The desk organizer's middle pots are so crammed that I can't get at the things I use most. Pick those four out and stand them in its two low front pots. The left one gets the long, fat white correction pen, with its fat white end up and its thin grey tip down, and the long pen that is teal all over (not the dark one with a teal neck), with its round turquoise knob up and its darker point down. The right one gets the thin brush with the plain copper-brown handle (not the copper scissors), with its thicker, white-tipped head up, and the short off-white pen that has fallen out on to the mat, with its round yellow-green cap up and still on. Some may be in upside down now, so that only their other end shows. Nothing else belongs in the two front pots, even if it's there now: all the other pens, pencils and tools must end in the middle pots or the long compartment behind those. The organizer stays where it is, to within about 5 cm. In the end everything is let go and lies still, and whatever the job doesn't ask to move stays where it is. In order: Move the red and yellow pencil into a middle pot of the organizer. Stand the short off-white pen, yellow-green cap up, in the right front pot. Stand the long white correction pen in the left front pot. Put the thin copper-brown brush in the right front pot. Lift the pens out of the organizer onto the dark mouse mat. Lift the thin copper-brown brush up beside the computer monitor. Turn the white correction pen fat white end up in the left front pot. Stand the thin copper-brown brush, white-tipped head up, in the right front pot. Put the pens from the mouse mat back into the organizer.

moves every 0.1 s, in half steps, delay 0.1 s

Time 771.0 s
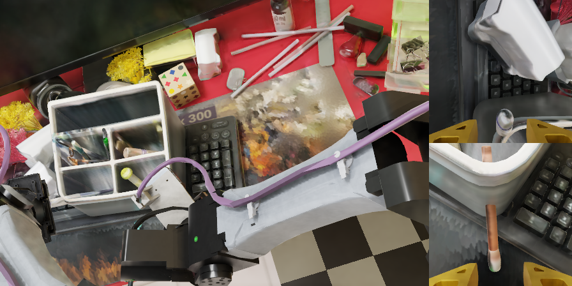C557 R446669317464569563580488558025 L388651319465583544490450586027

R488520508
R486520509
R484518509
R483518511
R482518513
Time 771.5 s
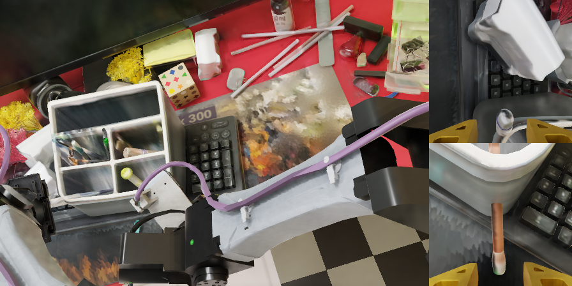C557 R445672317465569563580487558025 L388651319465583544490450586027

R482516513
R483518517
R484518520
R486518520
R484518520
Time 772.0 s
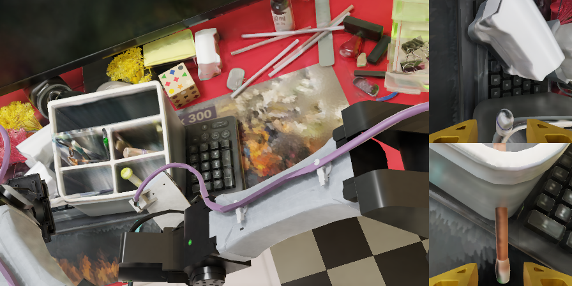C557 R444674319465569564581487558025 L388651319465583544490450586027

R485518518
R485518516
R485520518
R483520517
R484520515
